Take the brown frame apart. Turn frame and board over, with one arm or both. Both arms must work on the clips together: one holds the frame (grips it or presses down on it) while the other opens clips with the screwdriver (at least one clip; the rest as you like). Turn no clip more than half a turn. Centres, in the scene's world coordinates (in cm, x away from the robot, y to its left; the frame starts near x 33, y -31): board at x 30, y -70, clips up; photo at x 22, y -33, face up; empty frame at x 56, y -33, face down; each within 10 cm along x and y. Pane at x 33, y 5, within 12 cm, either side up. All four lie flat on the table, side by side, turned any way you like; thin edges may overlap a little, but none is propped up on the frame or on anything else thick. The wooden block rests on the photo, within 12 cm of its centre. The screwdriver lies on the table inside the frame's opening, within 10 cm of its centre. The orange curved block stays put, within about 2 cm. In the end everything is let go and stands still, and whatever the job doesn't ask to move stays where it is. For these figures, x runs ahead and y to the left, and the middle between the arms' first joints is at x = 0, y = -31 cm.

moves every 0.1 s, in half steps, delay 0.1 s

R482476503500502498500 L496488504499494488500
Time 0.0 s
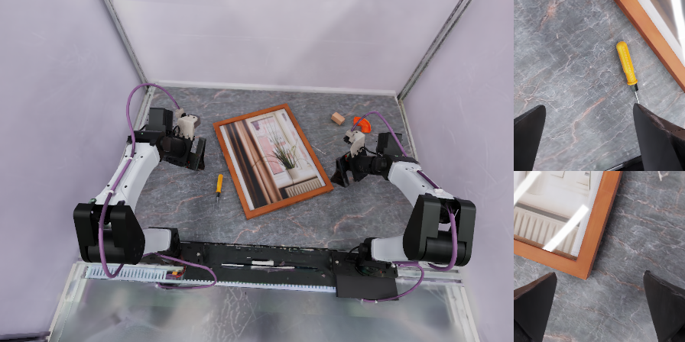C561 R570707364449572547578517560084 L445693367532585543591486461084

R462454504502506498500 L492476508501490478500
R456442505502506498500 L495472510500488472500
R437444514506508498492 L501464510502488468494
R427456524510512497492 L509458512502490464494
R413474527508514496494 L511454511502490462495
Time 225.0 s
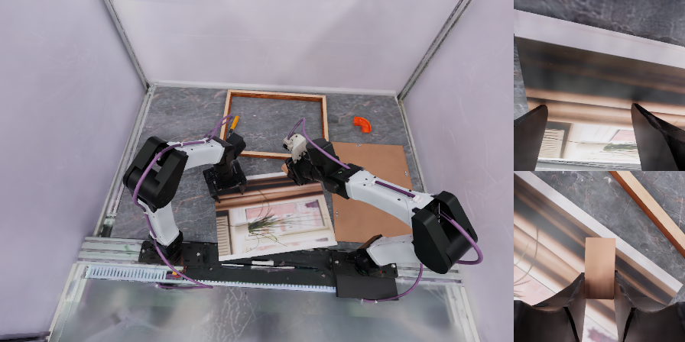C561 R526701362449566555573498569024 L475725350500600498593501536080

R500506492
R498502496
hold
hold
L500502500
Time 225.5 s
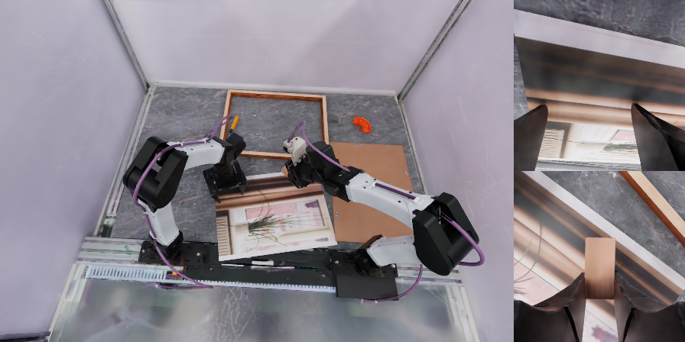C561 R526702360449566555573499569024 L475725350500600498593501536080

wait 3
L500512500
L500514500
L500514500
L500514500
L499512512500504502500
L499512524500506502500
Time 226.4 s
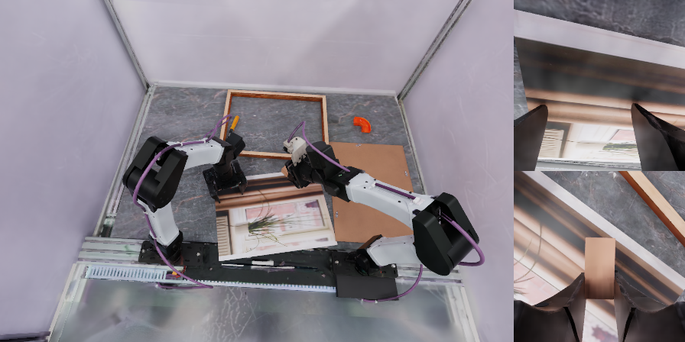C561 R526702360449566555573499569024 L475725350501600497593500536080

L500512534500510502500
L503512544502512502500
L503510550504512502500
L504510560508512502500
L504510568512512501500
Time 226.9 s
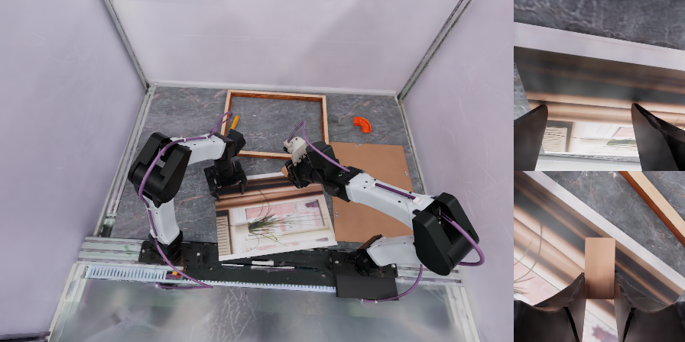C561 R526702360449566555573499569024 L475725352501600491595502530080

L502508574514512503500
L500508572514510503500
L500506570514510503500
L498506562514508503500
L497506552514506505500
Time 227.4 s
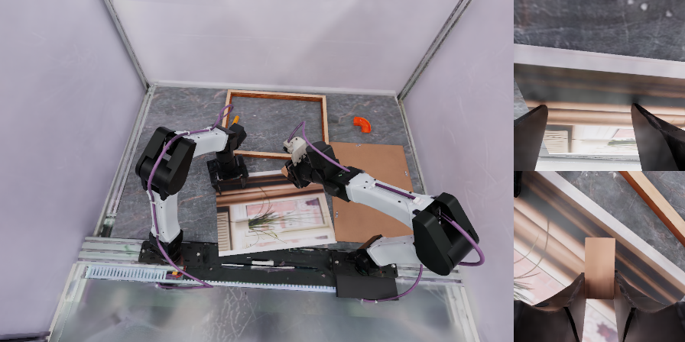C561 R526702360449566555573499569024 L476725358502600491597500525080

L497510548512506505500
L497510550512506505500
L497510554512506505500
L497510556512506503500
L497510548512504503500
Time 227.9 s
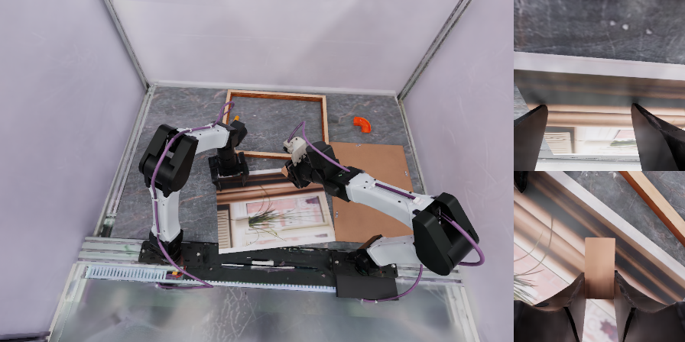C561 R526702360449566555573499569024 L476725361502600491598500521080

L497510542512502503500
L496510538514500505500
L496512538512500505500
L496512538512500505500
L496514538512500505500
L500500500500500500500
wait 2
L500502504
L500502504
L500502504
L500502504
L500502504
L500502504
L500502504
L500502506
L500502504
R489522487500498500490 L500482504
R476544471500496500490 L500462504
R466562462 L498438506
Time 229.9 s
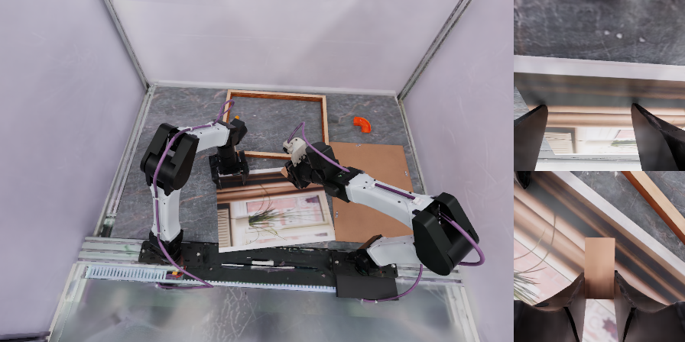C561 R525705358448567553571500571024 L476725362502600491598500520080

R462566466502498502490 L498416508506502500500
R469558486 L500396530518508497500
R476550499506506504490 L497384546528514494500
R485534515508508506490 L494388560536520494500
R487526521508508506490 L488396567538524496500
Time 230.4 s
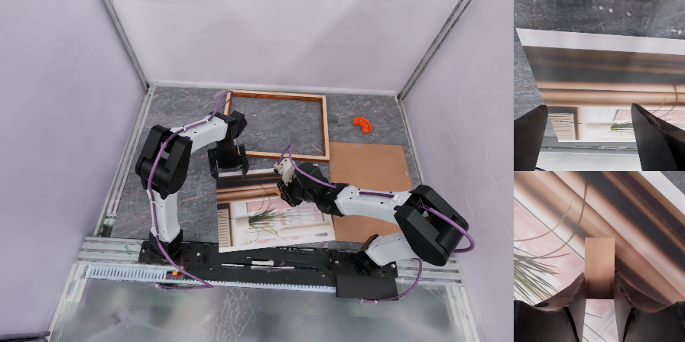C561 R520717349446570548567501574024 L476715364502600495598499518080

R491524523508508506490 L486412573540526498500
R493526520508506506490 L489422579540526498500
R495518516506506504490 L491436589542528497490
R497510516506506504490 L496444602546528495490
R495498516506506504490 L503456616548528495484
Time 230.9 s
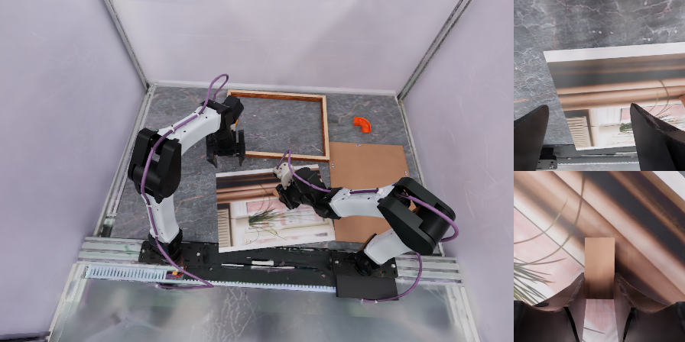C561 R520723350446568549568500573024 L473706375504599512600496503071

R497500514504504502490 L508464626552528493491
R499502512 L510470604542522494494
R501504510502504500520 L510480606540522496491
R501502510502504500520 L513488611540522496491
R501500510502504500519 L512488599536518496493
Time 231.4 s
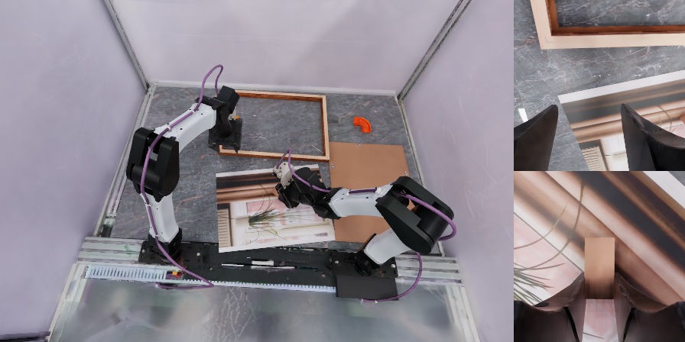C561 R519723351446567551568500573033 L473704388509596528599493490057

R508470500 L512486607540518496490
R515442489 L515480615542520494491
R515442489 L514478601538518494494
R527428486 L514482605538518494492
R539432486 L516482607538518494492
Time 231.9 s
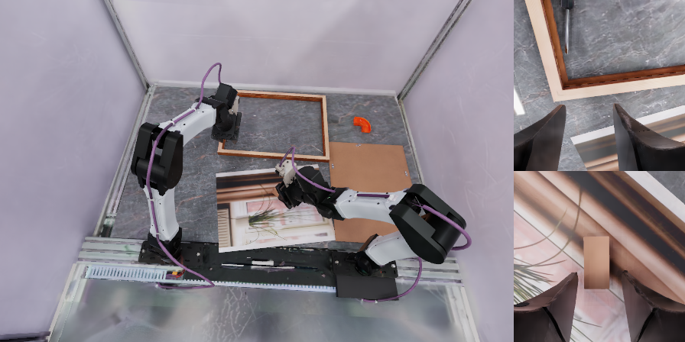C561 R521715350445564553569499572043 L473708402513591540598495480043

R543444483494500496500 L520480601536518494494
R554436491 L522486597532516492500
R562438490496496496500 L523488589530514492500
R567444486494494494500 L525488585528512492500
R569440484496492494500 L527490579524510493500
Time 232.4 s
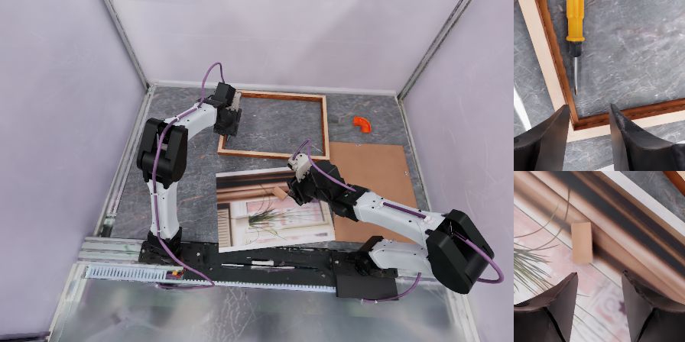C561 R529705350447564556572499569043 L474713411516587547596497474037

R567442480494490494500 L526490575522508493500
R563446478494488494500 L524490569520506493500
R545462477492488496500 L520482559518504493500
R535468474492486496500 L517480555518504493500
R529472474492486496500 L517476553518504493500
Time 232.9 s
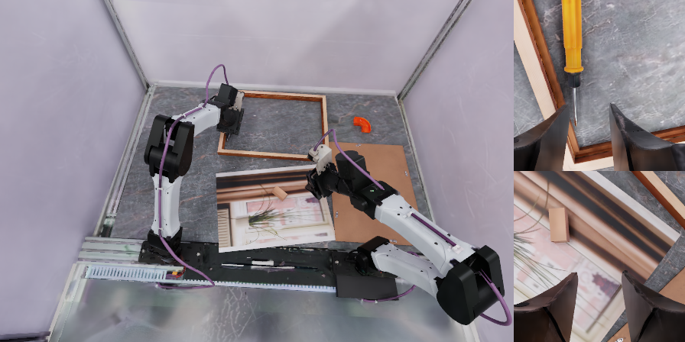C561 R542695350448565556573499568043 L476718417517586549596497472037

R529468478494488498500 L519476553518504493500
R525464482498490500500 L519478551516504493500
R519466483500490500500 L517478547516504493500
R515472483498490500500 L517476545516504493500
R513472485498490500500 L517474543516504493500
